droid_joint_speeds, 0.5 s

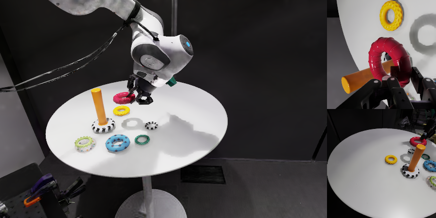R joints 12 25 -19 -107 52 103 139, 572 120 160, -16 69 -70, 11 -69 -71, 27. Camera 170 -488 518, 60 62 -50, 71 -70 -1

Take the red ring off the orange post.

[-0.03, 0.26, 0.05, 0.04, 0.11, 0.13, -0.18, 1.00]
